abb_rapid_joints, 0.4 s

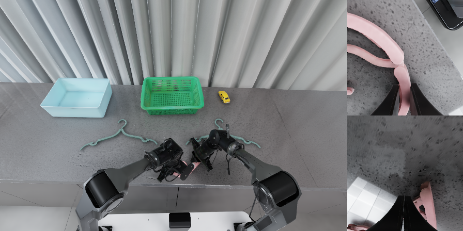R joints 22 101 -67 24 58 71, 293 -99 18, -1 36 -93, -87 -46 -17, 0. L joints -52 112 -85 0 69 78, 245 10 14, 1 1 -100, -79 61 0, 11. Camera -47 16 788, 63 -3 -78, -2 -100 2
T_ROB_R: MoveAbsJ [22.1,101.3,-67.3,23.7,57.6,71.0], vmax, fine, tool0;
T_ROB_R: g_MoveTo 0.0;
T_ROB_L: MoveAbsJ [-51.6,111.6,-84.5,-0.4,68.8,78.0], vmax, fine, tool0;
T_ROB_L: g_MoveTo 11.2;

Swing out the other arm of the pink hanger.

T_ROB_R: MoveAbsJ [19.6,98.2,-61.2,25.8,54.9,90.4], vmax, fine, tool0;
T_ROB_L: MoveAbsJ [-48.0,110.1,-82.8,-0.5,68.8,38.8], vmax, fine, tool0;
T_ROB_L: g_MoveTo 0.0;
